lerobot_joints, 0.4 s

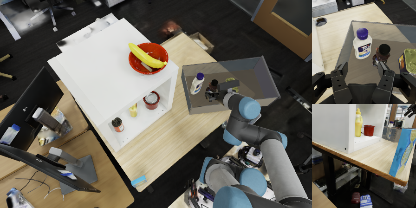R joints -238 -113 148 -164 -66 -25, 395 -195 223, 64 -27 -72, -41 -91 -2, 58. Camera 191 358 1106, 34 -29 -89, -64 -76 0
{"j1.pos": -238.3, "j2.pos": -112.8, "j3.pos": 148.4, "j4.pos": -164.2, "j5.pos": -66.2, "j6.pos": -25.2, "grip.pos": 68}

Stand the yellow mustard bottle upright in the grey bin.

{"j1.pos": -213.7, "j2.pos": -107.9, "j3.pos": 149.5, "j4.pos": -180.2, "j5.pos": -78.6, "j6.pos": -8.9, "grip.pos": 68}
